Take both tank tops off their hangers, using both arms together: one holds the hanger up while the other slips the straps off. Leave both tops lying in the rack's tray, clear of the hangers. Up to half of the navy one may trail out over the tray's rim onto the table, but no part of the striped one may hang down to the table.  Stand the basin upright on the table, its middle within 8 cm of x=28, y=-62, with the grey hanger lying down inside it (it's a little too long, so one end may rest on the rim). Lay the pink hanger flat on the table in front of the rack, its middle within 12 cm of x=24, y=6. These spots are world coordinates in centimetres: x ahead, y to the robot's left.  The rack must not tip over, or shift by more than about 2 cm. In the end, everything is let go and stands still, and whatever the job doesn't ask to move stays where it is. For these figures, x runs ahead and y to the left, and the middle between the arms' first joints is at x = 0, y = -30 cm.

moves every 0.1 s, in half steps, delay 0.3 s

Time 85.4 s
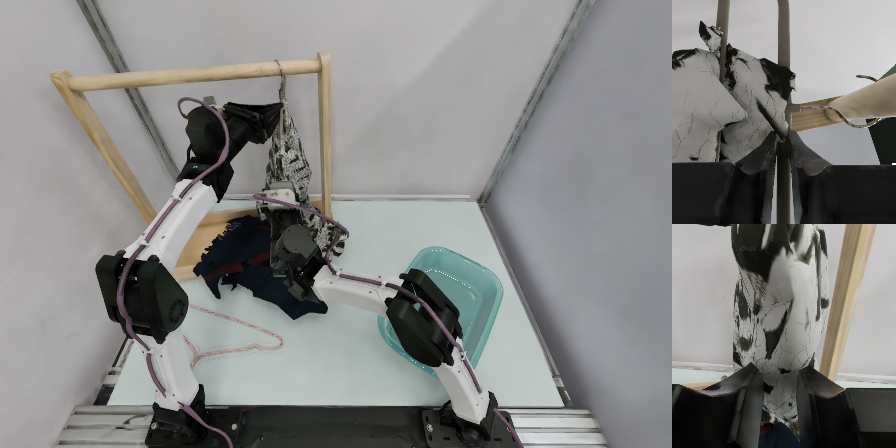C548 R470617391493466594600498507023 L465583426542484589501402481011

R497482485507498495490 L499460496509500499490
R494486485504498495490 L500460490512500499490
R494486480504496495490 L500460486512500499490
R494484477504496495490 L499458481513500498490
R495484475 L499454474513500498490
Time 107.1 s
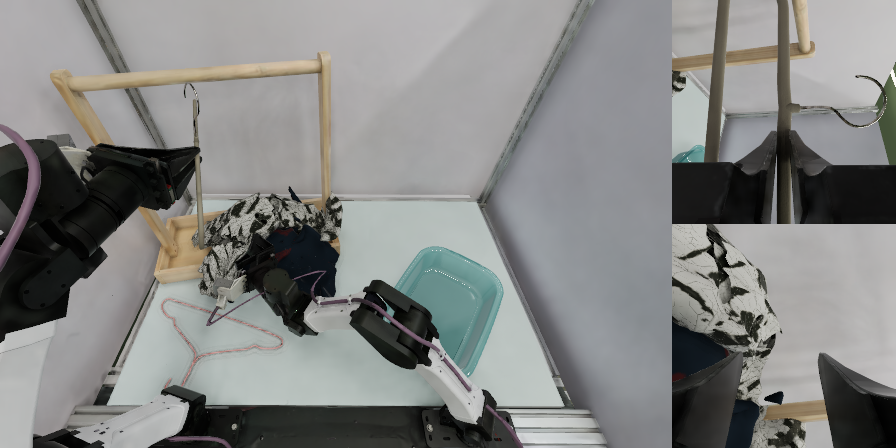C548 R443656379434494575515401506065 L444565353516507598518402504011

R494524499497498495500
R497522502497500495500
R498522501497500495500
R498522501
R498520501
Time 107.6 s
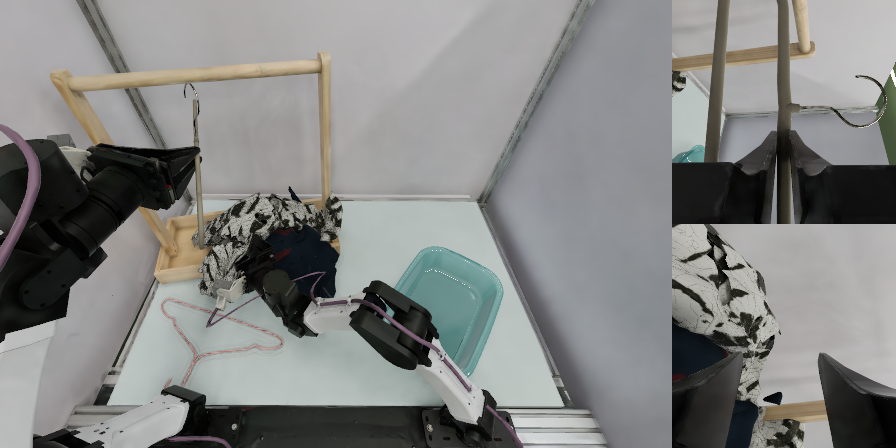C548 R443656379434494575515401505065 L444565353516507598518402504011

R498518501
R498514501
R498508501
hold
R500496500
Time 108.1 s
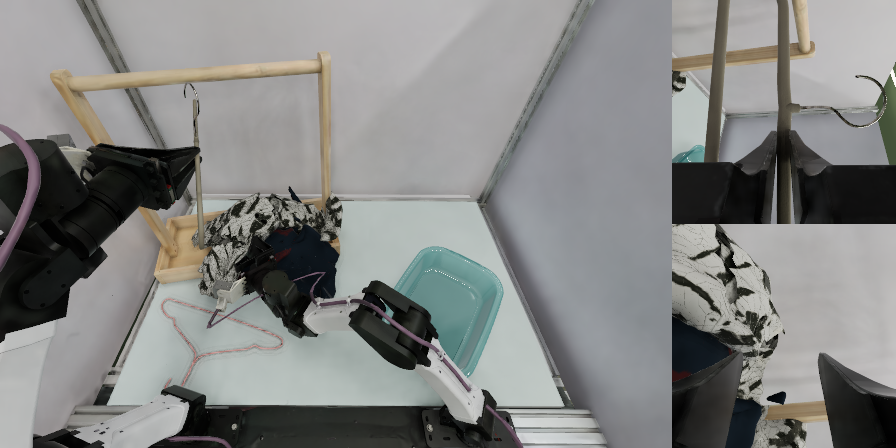C548 R443659379434496575513401506065 L444565353516507598518402504011

R500494500
R500494500
R500494500
R498498487486500512480
R499502474473500521480
R498506462461500529485
R501502456455500533500
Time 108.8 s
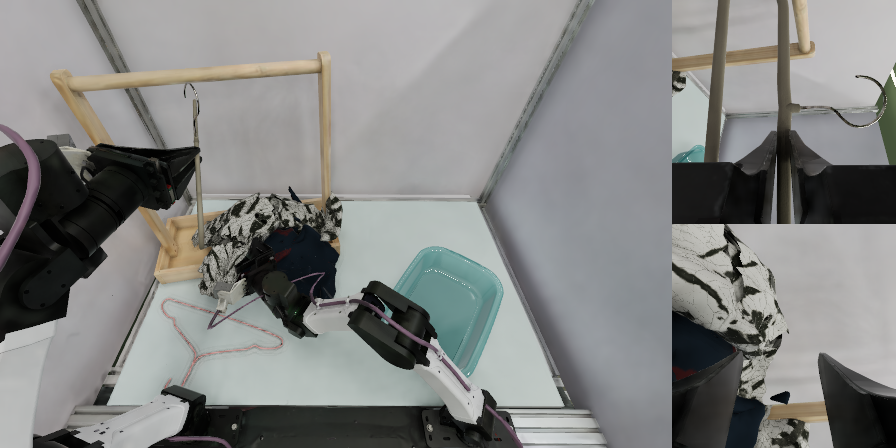C548 R443660379433497575513401507060 L444565353516507598518402504011

R507486457454502539500
R510466462453506544500
R511456463454508546500
R511462463453508544500
R512474460452506543500
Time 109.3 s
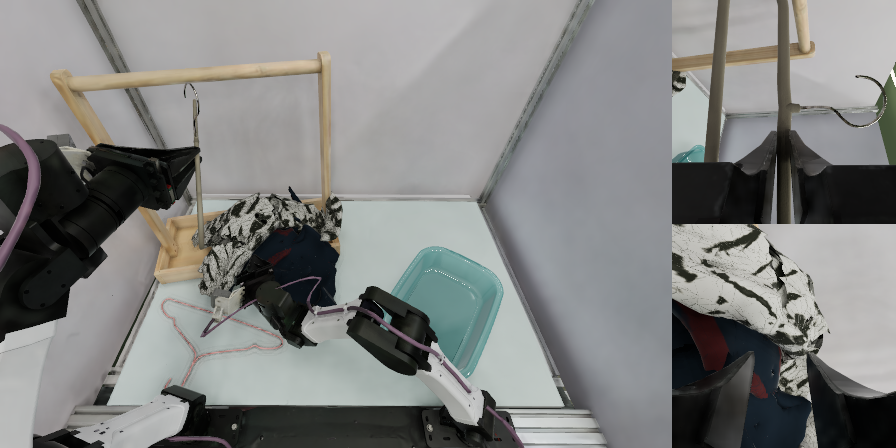C548 R441667370431507572525409532045 L444565353516507598518402504011

R510482462451506541500
R509484467451506541500
R505484472451506541500
R501488480451506541500
R494490485451506541500
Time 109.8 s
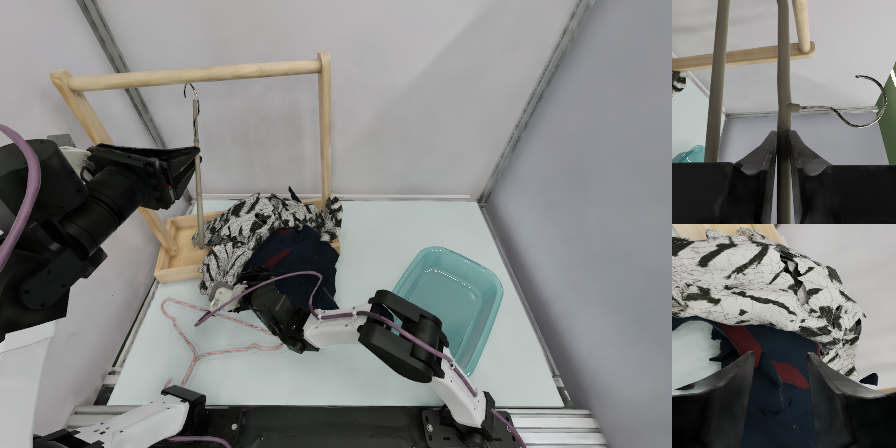C548 R440668363430513571543429555045 L444565353516507598518402504011

R487496492451504541500
R482496498450502544500
R476494504453502542500
R473492511459502540500
R476494519465502534500
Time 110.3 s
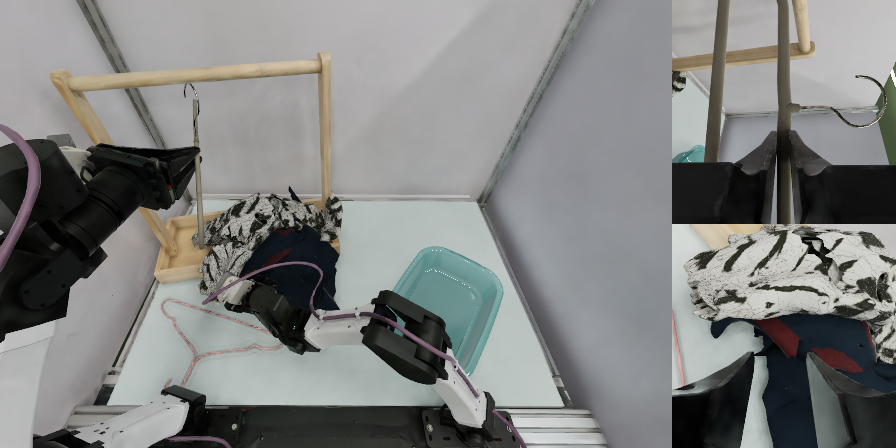C548 R439673359430520568556457570045 L444565353516507598518402504011

R486500519475502524500
R489504515478502517500
R489500515481502518500
R486498515481502518500
R486498519481502518500
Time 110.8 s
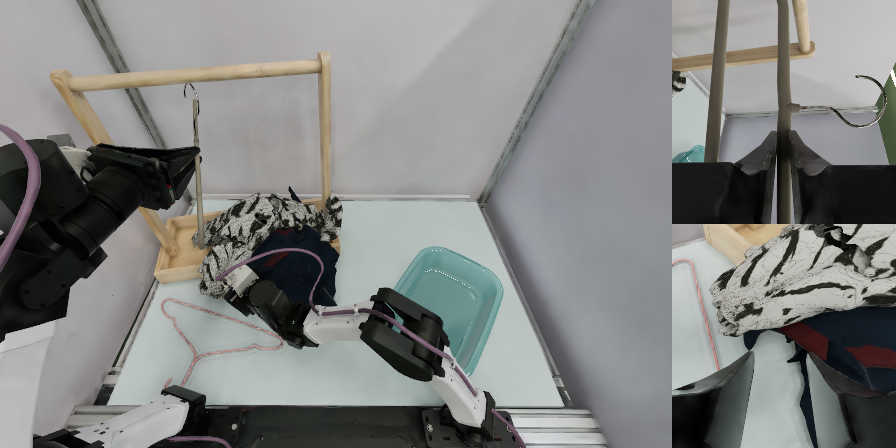C548 R436675359427521565562481576045 L444565353516507598518402504011

R486498522481502518500
R489492520487502516500
R492486517492502513500
R496482515497502509500
R496478515500502507500
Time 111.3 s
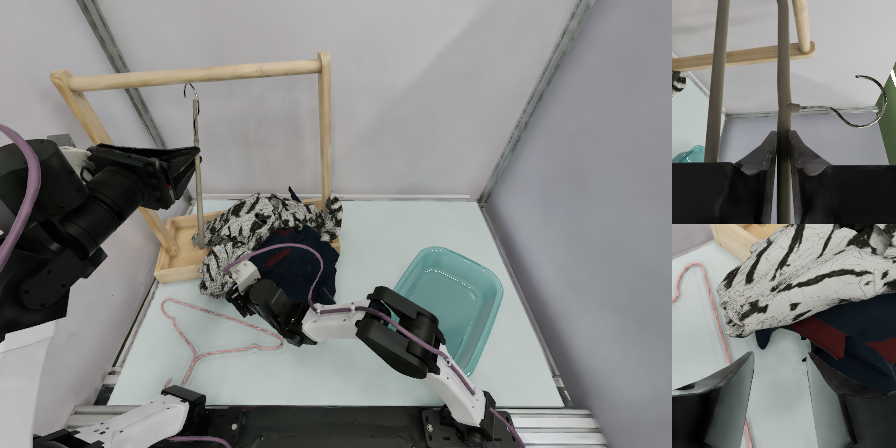C548 R434678360425523562563495577045 L444565353516507598518402504011

R497478517500502507500
R497478517502502506500
R499480516
R499486513
R499494506
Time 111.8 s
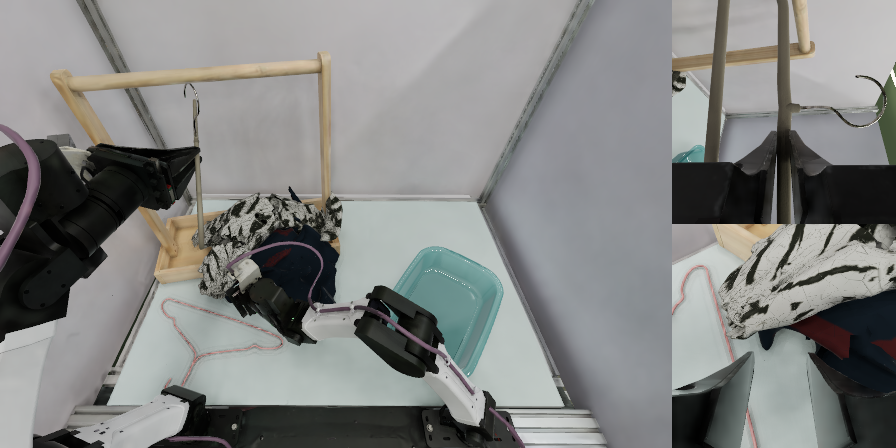C548 R434678360425523562563498578045 L444565353516507598518402504011

R498496501
hold
hold
hold
R496498505
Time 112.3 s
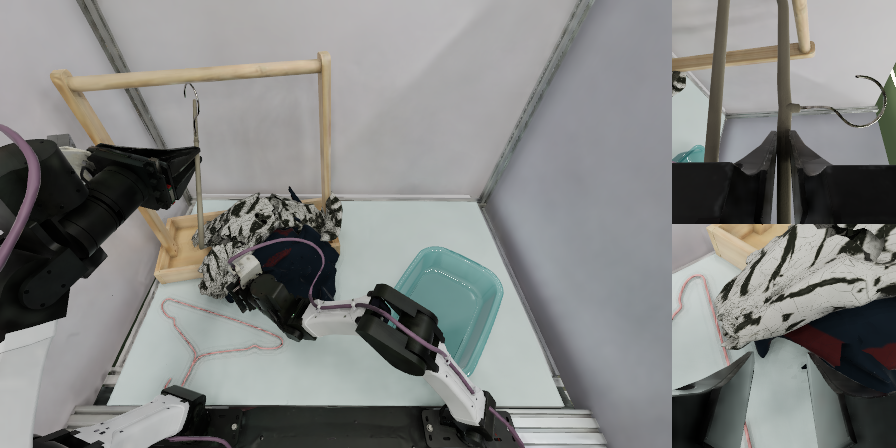C548 R434676362425522563564498577045 L444565353516507598518402504011

R491498508
R489498512
R491502516
R494506516
R496508515
R496510515
R495512513498500494500
R497514514497500492500
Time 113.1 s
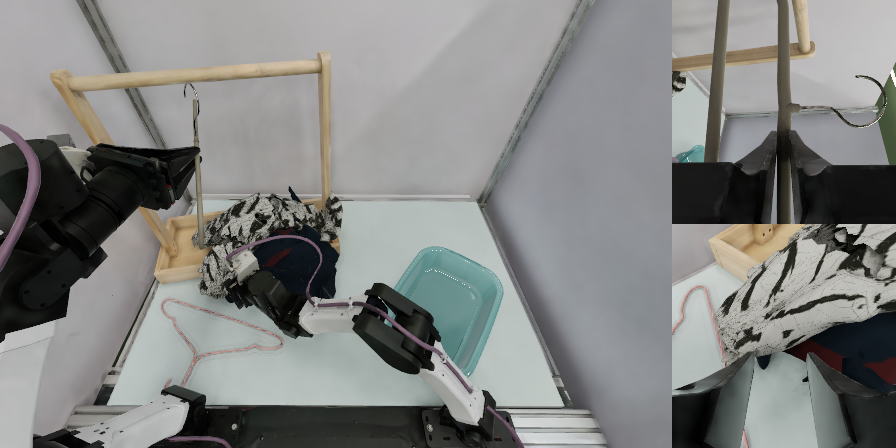C548 R431675364424519563564499577045 L444565353516507598518402504011

R497516514497500492500
R497518514497500492500
R499518513497500492500
R496518512497500492500
R497518514497500492500
